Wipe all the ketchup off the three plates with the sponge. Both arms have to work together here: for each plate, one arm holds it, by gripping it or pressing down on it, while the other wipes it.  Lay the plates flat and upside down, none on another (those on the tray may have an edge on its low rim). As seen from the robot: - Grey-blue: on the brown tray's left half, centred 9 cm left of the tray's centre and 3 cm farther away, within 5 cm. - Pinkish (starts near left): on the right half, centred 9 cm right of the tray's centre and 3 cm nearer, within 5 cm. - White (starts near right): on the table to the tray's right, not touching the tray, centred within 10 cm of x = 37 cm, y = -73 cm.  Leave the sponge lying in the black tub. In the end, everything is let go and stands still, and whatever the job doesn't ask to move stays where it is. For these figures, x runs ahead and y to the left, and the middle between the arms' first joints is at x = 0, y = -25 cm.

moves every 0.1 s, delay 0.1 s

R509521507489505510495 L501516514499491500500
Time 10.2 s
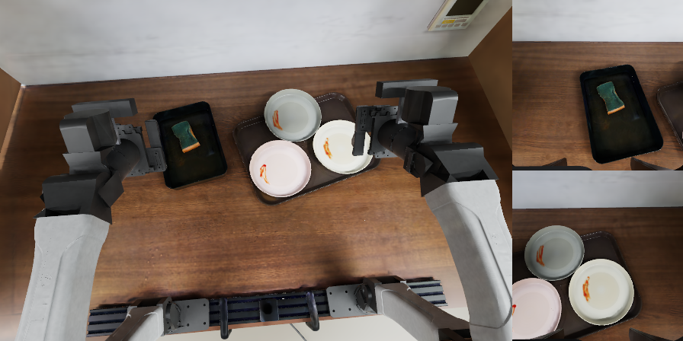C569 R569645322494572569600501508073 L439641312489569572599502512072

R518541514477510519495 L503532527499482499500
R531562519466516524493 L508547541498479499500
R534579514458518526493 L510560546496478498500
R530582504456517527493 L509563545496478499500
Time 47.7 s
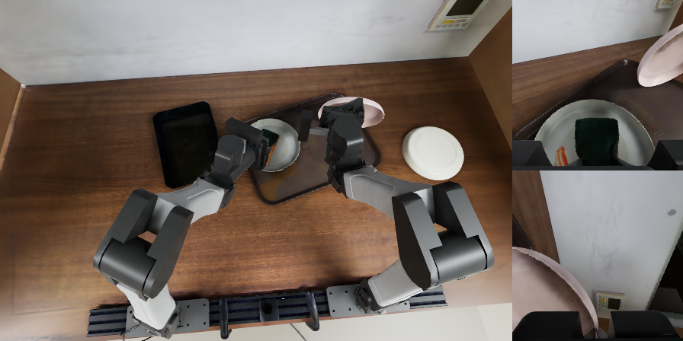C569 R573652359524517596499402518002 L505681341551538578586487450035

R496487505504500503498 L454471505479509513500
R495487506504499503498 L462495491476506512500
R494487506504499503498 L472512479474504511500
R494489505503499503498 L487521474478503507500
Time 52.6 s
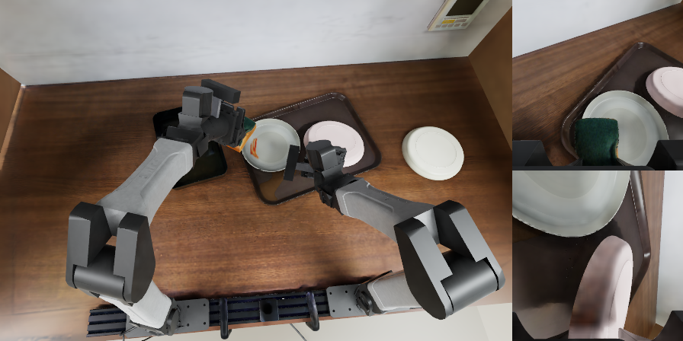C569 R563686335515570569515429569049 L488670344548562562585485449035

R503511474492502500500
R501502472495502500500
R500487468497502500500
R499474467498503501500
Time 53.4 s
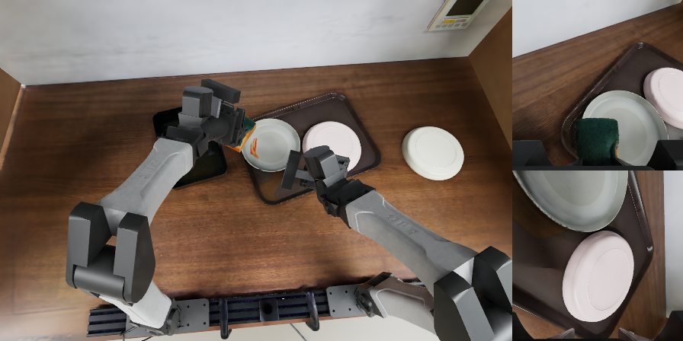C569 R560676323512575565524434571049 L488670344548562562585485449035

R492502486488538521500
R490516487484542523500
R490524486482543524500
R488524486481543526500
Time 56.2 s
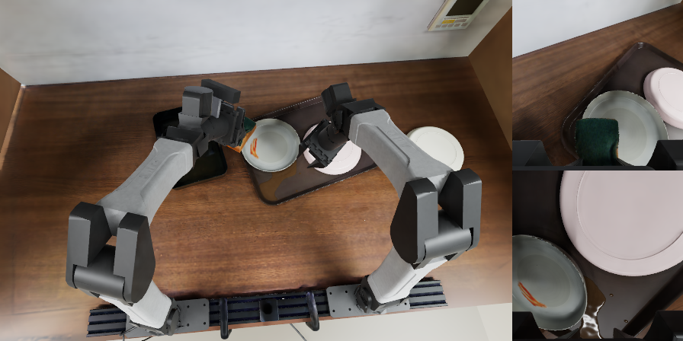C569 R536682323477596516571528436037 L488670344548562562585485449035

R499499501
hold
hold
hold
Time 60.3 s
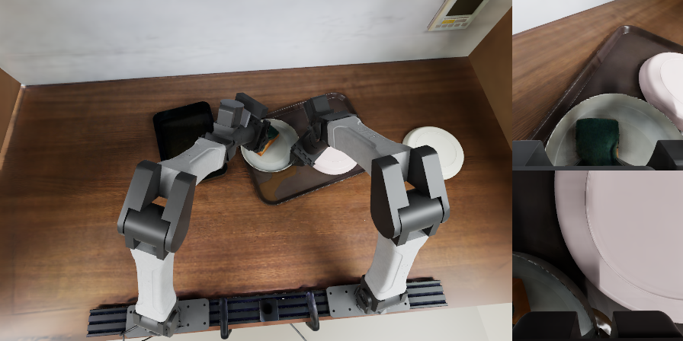C569 R529699328476596517571529436004 L505693351559558557575486436035

L495509470494499503500
L493510485493498503500
L490510497493498503500
L490510505493498503500
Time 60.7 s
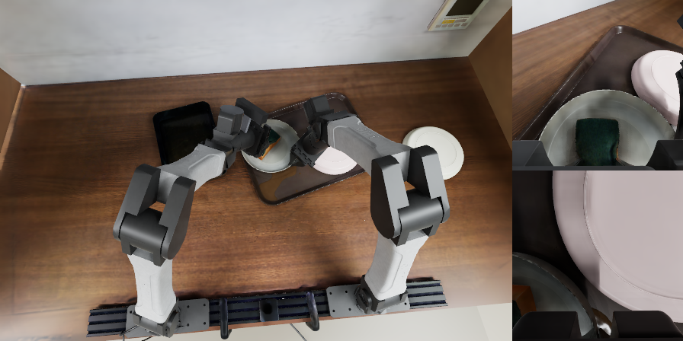C569 R529699328476596517571529436004 L506693348560557557575487435035

L491510512493497503500
L491512503493498503500
L488513493493497503500
L487513480493497503500
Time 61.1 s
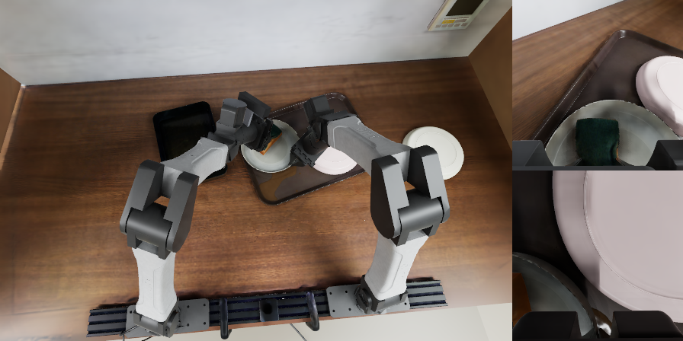C569 R529699328476596517571529436004 L507692352560557557575486435035

L487512471493497503500
L490510466493497503500
L492507462493497503500
L494496471493497503500
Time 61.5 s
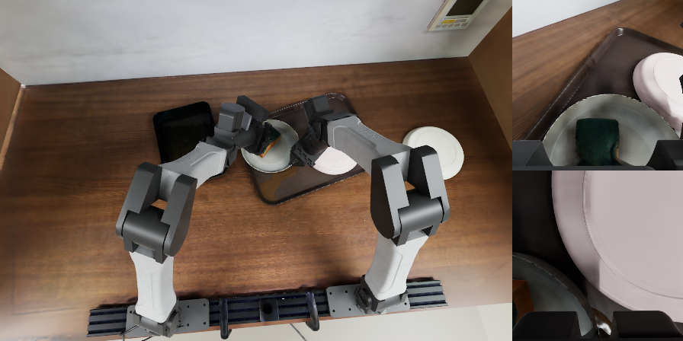C569 R529699328476596517571529436004 L506693349560556557574487435035

L496485479494497503500
L489468488493494503500
L481451496494491503500
L462445506496479502500
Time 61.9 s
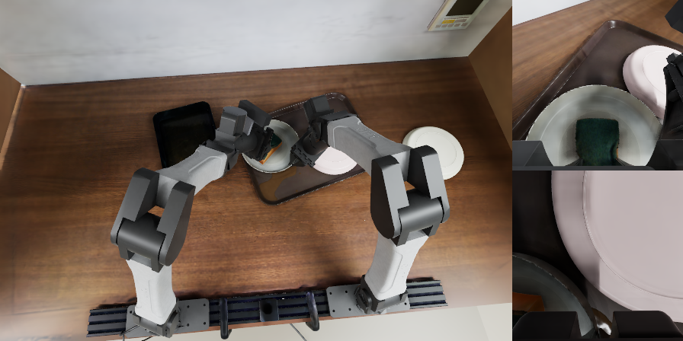C569 R529699328476596517571529436004 L507692344560559554574486434035

L446446512497468501500
L422464511496455501500
L405482511495447501500
L399497506494443500500
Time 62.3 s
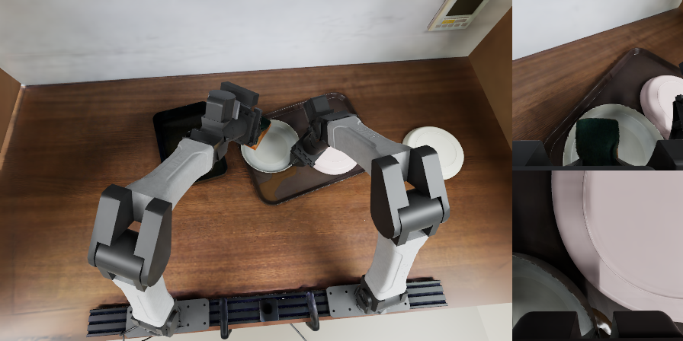C569 R529699328476596517571529436004 L496675349545558568588486454035

L399503503495442500500
L403499503498443499500
L406492504500444499500
L415489503501450499500
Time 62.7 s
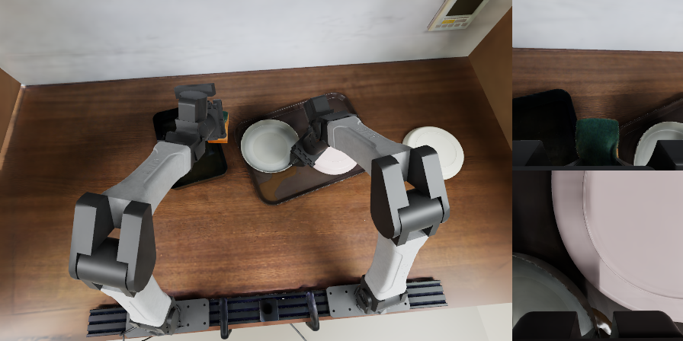C569 R529699328476596517571529436004 L469677352506562578599486504035

L425488500501456500500
L445489498500468500500
L462492497499478500500
L476497494498486500500
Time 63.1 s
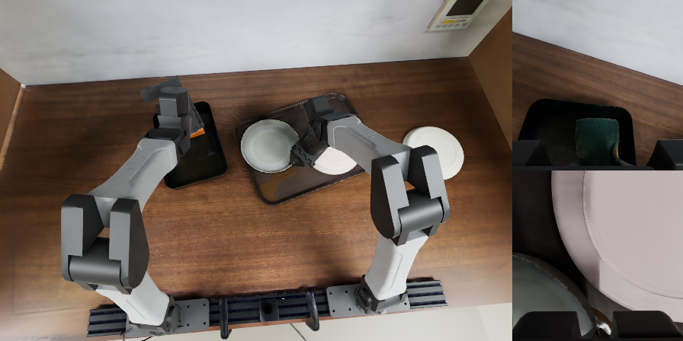C569 R529699328476596517571529436004 L451674355478560577591485538035

L482502491496490500500
L485505490496492500500
L486504491496493501500
L486503492497493501500
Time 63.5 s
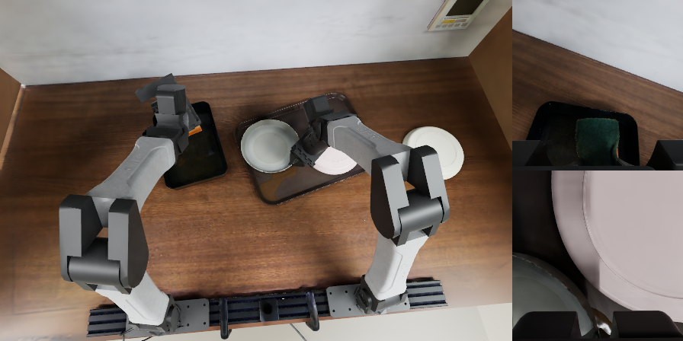C569 R529699328476596517571529436004 L450673355475560576589485542035

L486503492497494501500
L488502493497495500500
L492501495498496500500
L496499497
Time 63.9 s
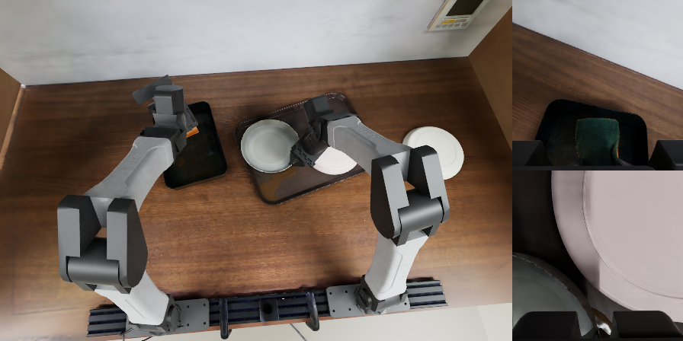C569 R529699328476596517571529436004 L446674353471562573587486547035

L500497499
L502496501
L502496502
L502496502
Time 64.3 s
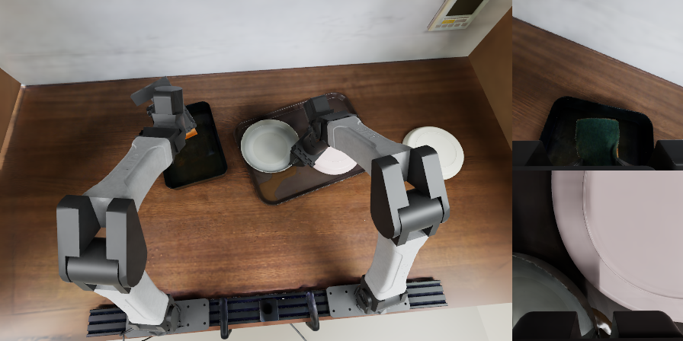C569 R529699328477596517571529436004 L446675353469563572587487548035

L502496502
L502496501
L502497501
L501497501
L501497501
L500497501
R500485500501497500490 L501514500
R499470501502494500496 L500531499500501500500
R497450504508484501496 L501544499
R494433507514474502496 L500558497
R489420513523463504497 L501561497497501500500
R484413518529455505497 L501555496
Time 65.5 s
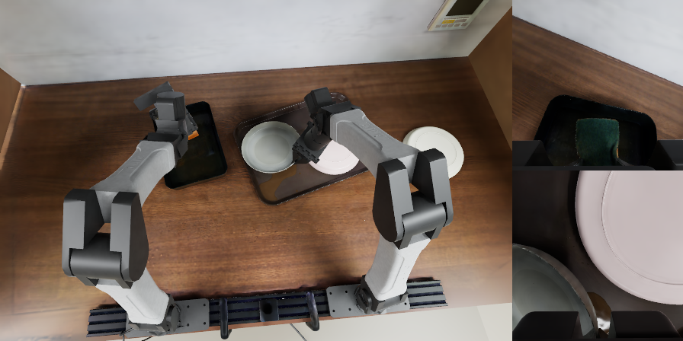C569 R531691327478596515580527447003 L446682353469561573586486548035

R479418521534450505497 L501539498
R475424520536447504497 L501527500
R473435519538447502497 L501521499501501500514
R472441520540448501497 L501521497500501500513
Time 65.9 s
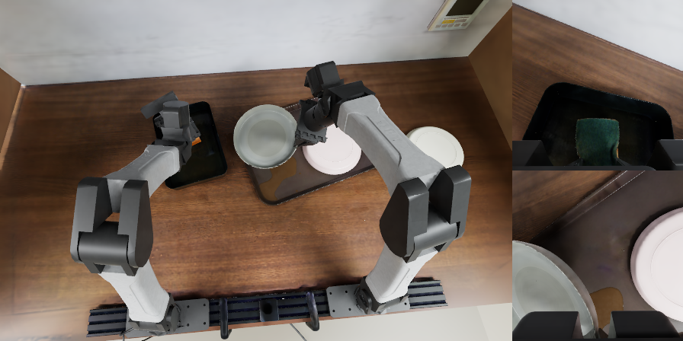C569 R531675333472592526594532487003 L446689353469562572587486548035

R472446524543450499497 L501524494498501500524
R470447530547451499497 L500526491496501500513
R470452531550453496497 L501526489495501500517
R470458531551455494497 L501525489495501501506
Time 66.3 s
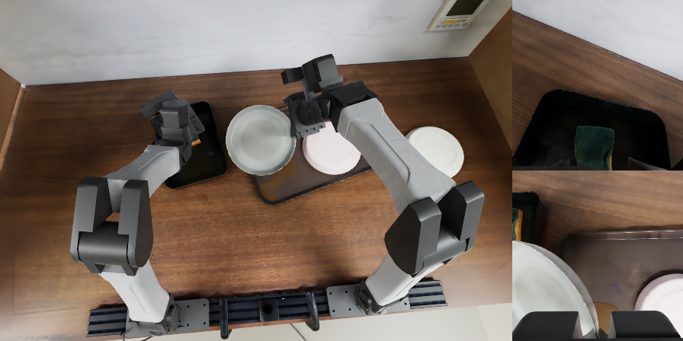C569 R528665338463585538587518545003 L446687355469558575586484548065

R469462532553457492497 L502513487495501501505
R469461535555459490497 L501498488496500501500
R469458537558462488497 L495483481496500503500
R469454538561464487497 L489468474495500505500
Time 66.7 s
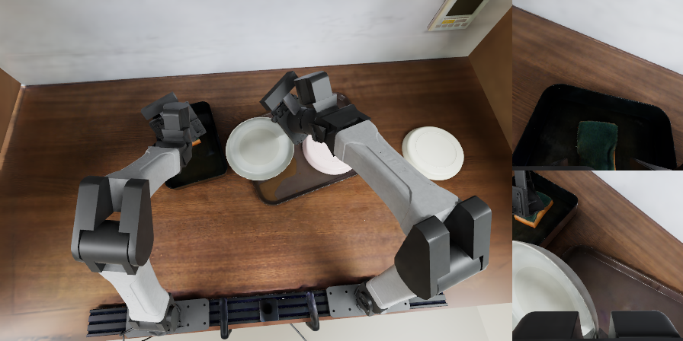C569 R524666343456575549561484578003 L446689354469560574586485548070

R470450538563467485497 L477454465495500508500
R471447538564470483497 L468450458493500511500
R471443537565474482497 L461458452490499512500
R472446532565476480497 L458469449487498512500
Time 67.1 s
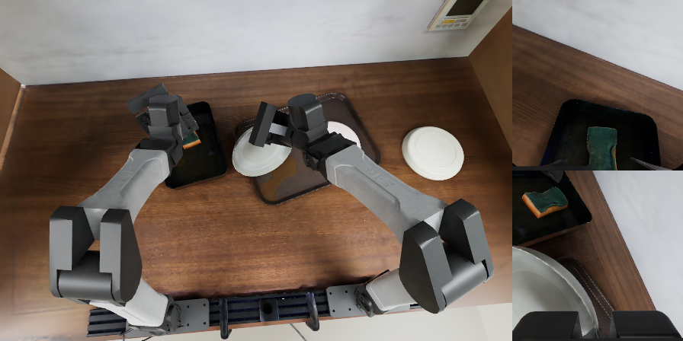C569 R518665350449559563526440576004 L442671348467556576587487547070

R476450529562481480500 L466484452485498510500
R479457527559486480495 L474494458485499508500
R483467522548490485495 L485504468487499505500
R487474516539493490495 L491506476490500503500
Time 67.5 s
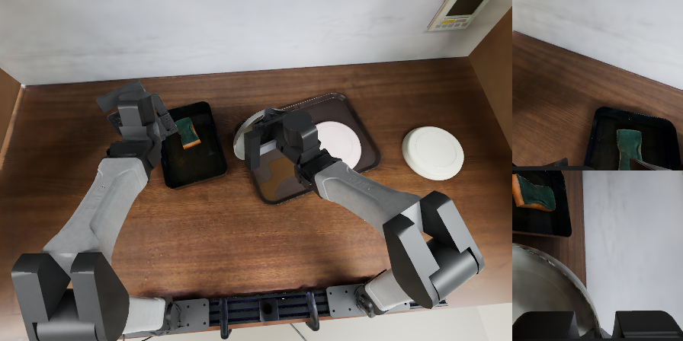C569 R510655357444533576497408539006 L432661339460557572586496551070

R490479508526496496494 L494506482492500503500
R493483505517497500495 L495503486494500502500
R494485501511497502500 L495502488496500502500
R493485500509497503500 L495501489496500502500
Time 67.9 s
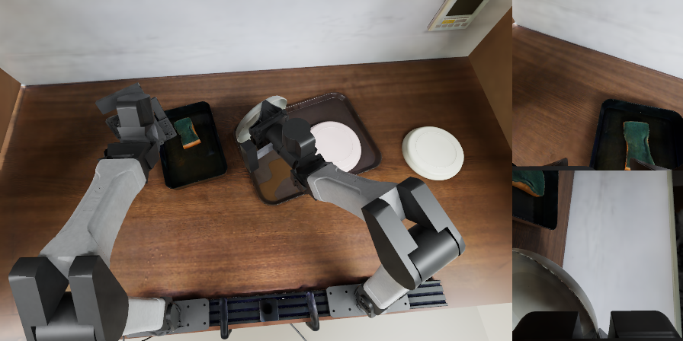C569 R509653360444522580489402519003 L431662337460560569586499551070

R493486500508497503500 L495500490497500502500
R493486500507497504497 L496501491497500502500
R493486500507497504497 L497502493497500502500
R494486499506497504497 L499505495
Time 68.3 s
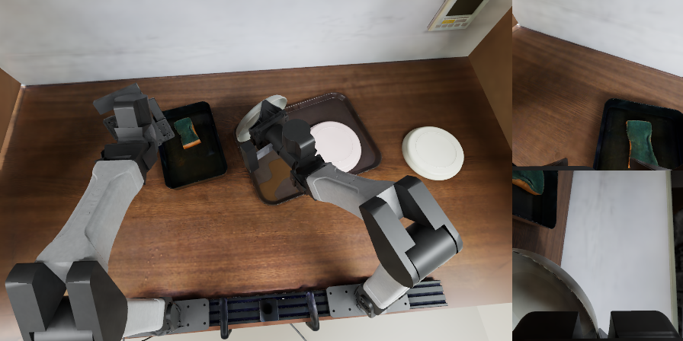C569 R509653360444520580489402517003 L430661335459560568586501551070

R494487499505497503497 L499506496
R495489499504498502497 L500504498
R496492499502498502497 L500503499
R496496499
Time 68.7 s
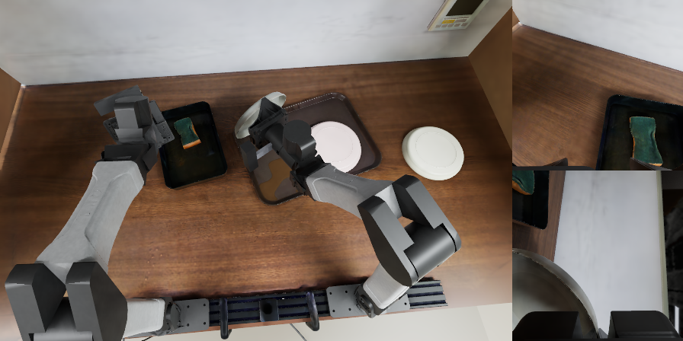C569 R508650360443515581491401512003 L430662334458562567586503551070

R498498499
hold
hold
hold
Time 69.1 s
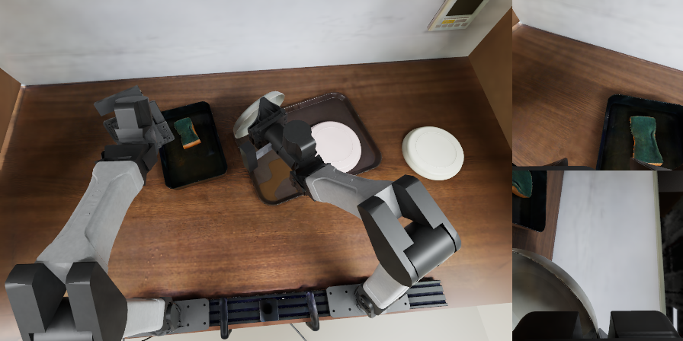C569 R507650360442514580491401511003 L430662334458562567586503551070

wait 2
R499508499500500500508
R497517498
R497520497
R497521497
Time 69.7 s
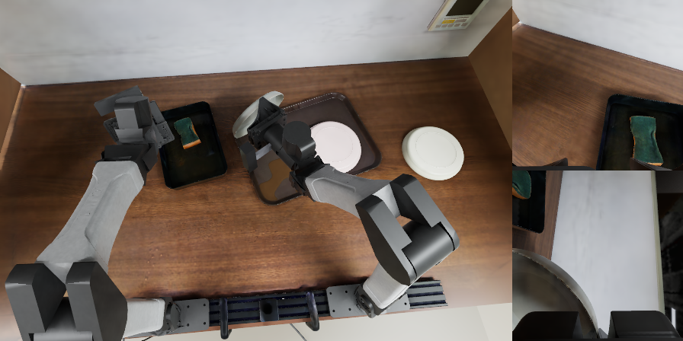C569 R507650360441513580492401510002 L430662334458562567586503551070

R501514496
R504509496
R508512492497501498514
R512514488496501497505
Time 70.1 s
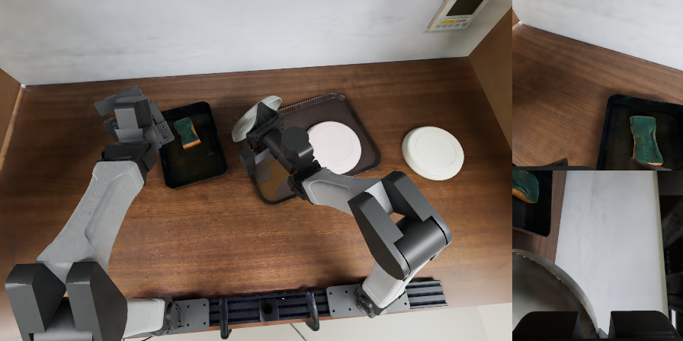C569 R506653358440513579492401510005 L430662334458562567586503551070

R517518480494501495500
R522517475492501494500
R525530471487501491521
R526535471485501489519
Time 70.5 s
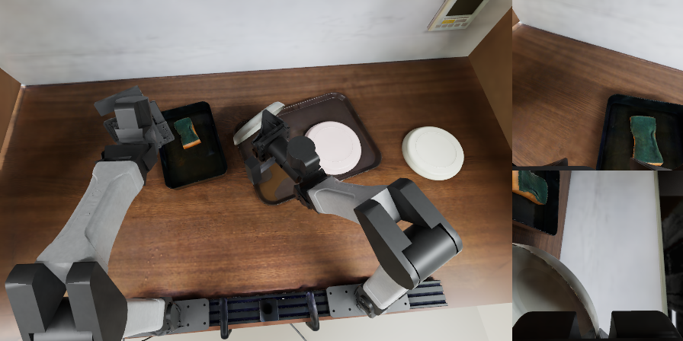C569 R510655352440515579490401511009 L430662334458562567586503551070

R525540472482501486523
R525541473481501485511
R525544477480502483515
R525549478478502482505
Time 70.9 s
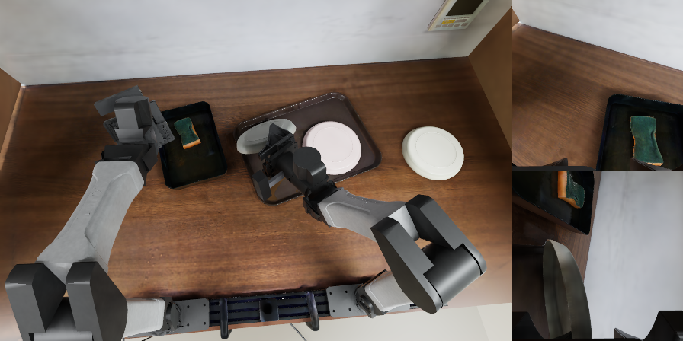C569 R515665344442532575480405525040 L430662334458562567586503551070

R524553481477502481509
R524555482476502480505
R522550485477502481505
R519544489478503481500
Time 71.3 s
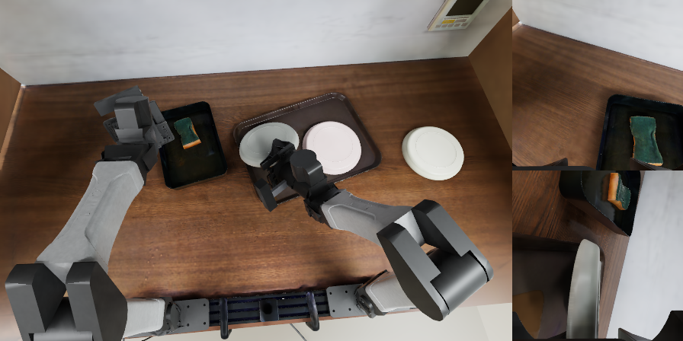C569 R518678338448554566466416543049 L430662334458562567586503551070

R517536493481503483500
R517534492483502485500
R521528486486502487500
R523523483489502489500
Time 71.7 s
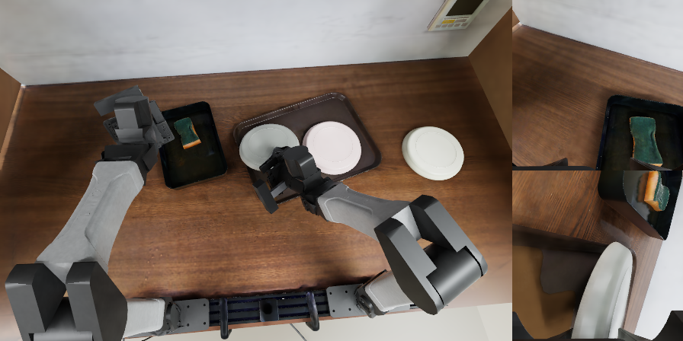C569 R519687336455569556458428554049 L430662334458562567586503551070

R525511481493502492500
R527503479496503494500
R528487478497503496500
R526472481498503497500
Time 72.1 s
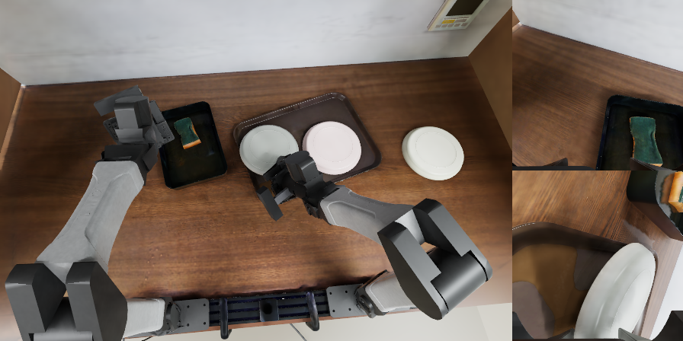C569 R523690331458574552454433559049 L430662334458562567586503551070

R529458485496506500500
R535456483492509502500
R546456482485514504500
R552453481480517507500
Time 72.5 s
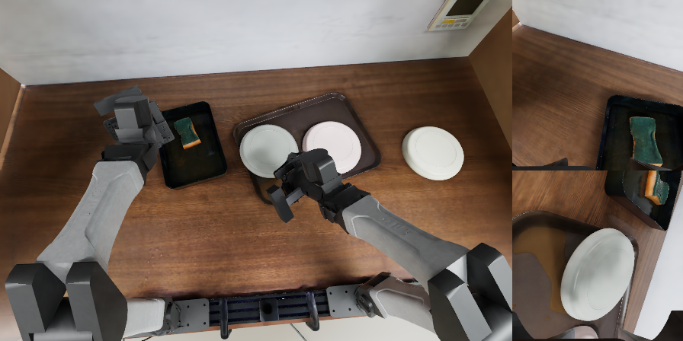C569 R530675328458572555460431560049 L430662334458562567586503551070

R557455479477519508500
R558461475476519508500
R548477470476516505500
R539488468477513503500
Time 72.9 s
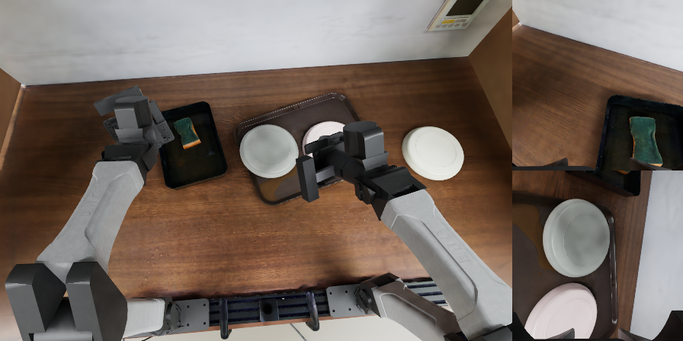C569 R547656330461573556480434572049 L430662334458562567586503551070

R524499469481508501500
R517503474485505500500
R510505479489503500500
R508502484492503500500
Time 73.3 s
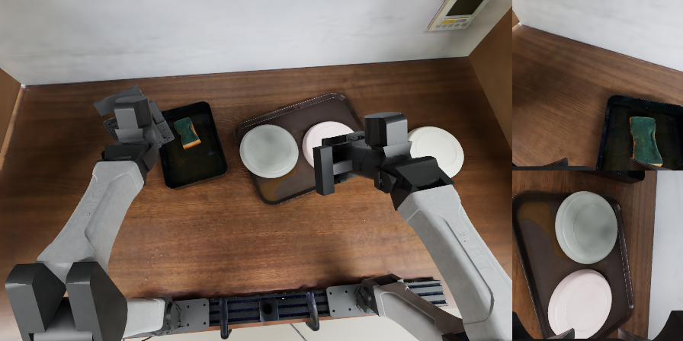C569 R554655325464580549486444582049 L430662334458562567586503551070

R507499489495503500500
R507497492496503500500
R507496493497503500500
R507496493497503500500
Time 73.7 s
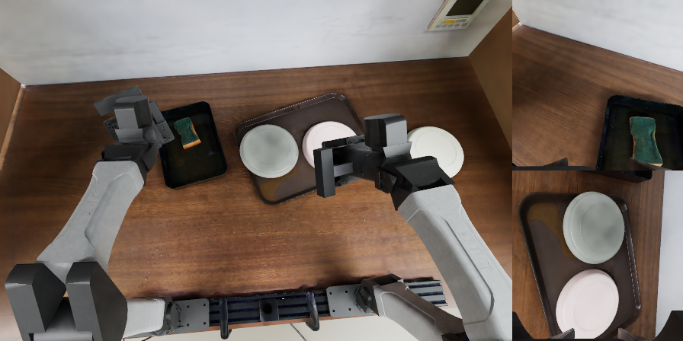C569 R555656323464581546486447583049 L430662334458562567586503551070

R506496494498502500500
R504498495
R502498496
R500498498
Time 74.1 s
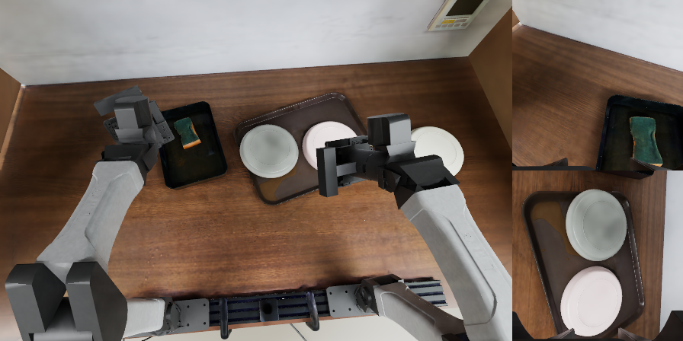C569 R556655322465582545488449585049 L430662334458562567586503551070

hold
R500498501
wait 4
R483510499493521506495
R467521498485542511495
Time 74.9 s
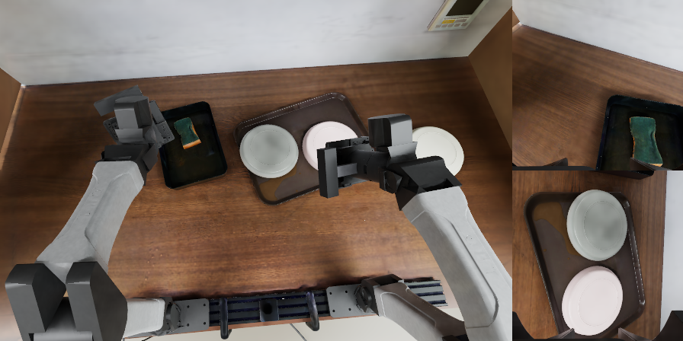C569 R556655321465582545490449586049 L430662334458562567586503551070

R446529499481550514495
R439535505480553515495
R440536506481555514495
R438534506482555514495
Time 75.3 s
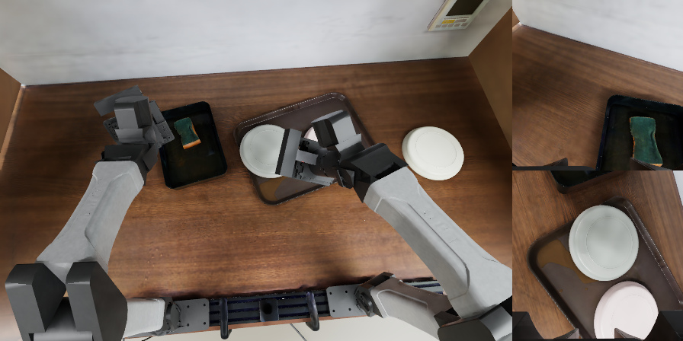C569 R538663318471588537527470591037 L430662334458562567586503551070

R436533506482553514495
R435534504481551514495
R444538502483543510495
R453542497483535506495
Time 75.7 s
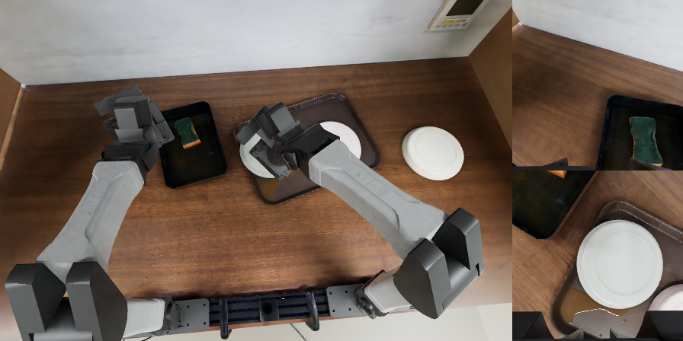C569 R517672318474591532569494572029 L430662334458562567586503551070

R473547495488523500495
R488550495492513497495
R498548497496506496495
R500547500499503496495
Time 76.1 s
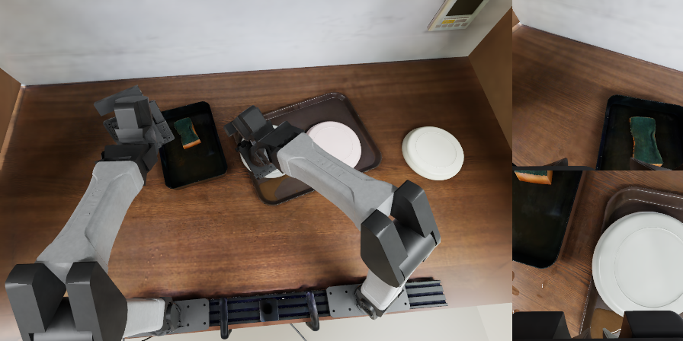C569 R508682316476593526583506556015 L430662334458562567586503551070

R501546500500501496495
R501544500501501496495
R501537502501500496496
R501531504501500496495
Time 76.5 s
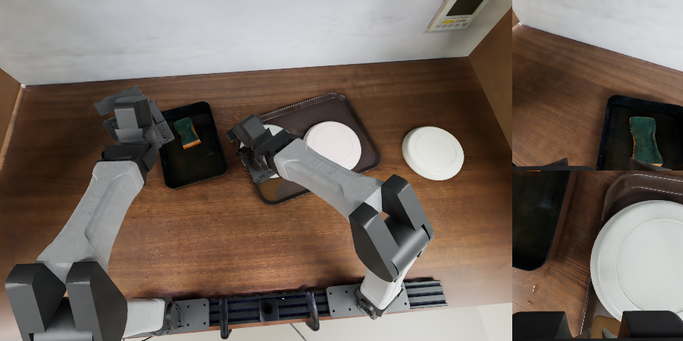C569 R508689316477594526584506555006 L430662334458562567586503551070

R502526508501500496500
R505523511501499496500
R506521514501499496495
R507518518501499496495
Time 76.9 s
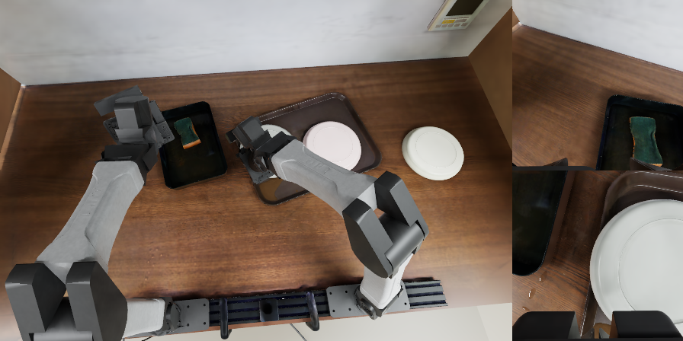C569 R507692317476594526584506555005 L430662334458562567586503551070

R507516521501499497500
R506514520501499497500
R505514513500499497500
R504514507500499496508
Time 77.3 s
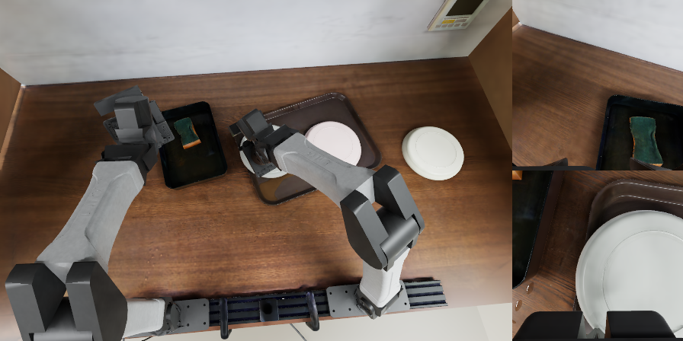C569 R509692322477593527584505554000 L430662334458562567586503551070

R503506500499499496500
R502498495499499496500
R506486489500500496514
R510476484501501497509
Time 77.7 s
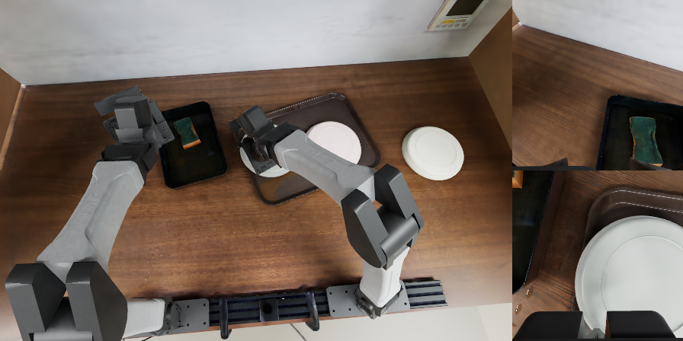C569 R509691324477593528585505553002 L430662334458562567586503551070

R519465482504503499520
R525459481508505501513
R532463479508507500529
R534471479507508499515
